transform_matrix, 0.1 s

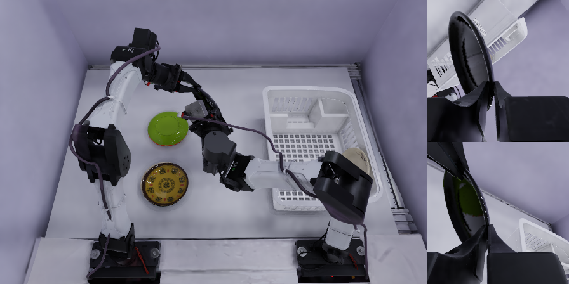R 347 36 263, 100 7 2, 5 -85 52, 5. L 433 96 264, 23 -68 -69, 76 -32 56, 6. Camera -161 48 968, 50 -1 -87, -1 -100 0
right matrix: -0.050 0.050 0.997 0.347 0.522 -0.850 0.069 0.036 0.851 0.524 0.017 0.263; gripper: 0.005
left matrix: 0.606 0.761 0.230 0.433 0.659 -0.318 -0.682 0.096 -0.446 0.565 -0.695 0.264; gripper: 0.006

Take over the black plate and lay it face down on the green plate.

right matrix: -0.047 0.051 0.998 0.346 0.531 -0.845 0.068 0.036 0.846 0.533 0.012 0.261; gripper: 0.000
left gripper: 0.000
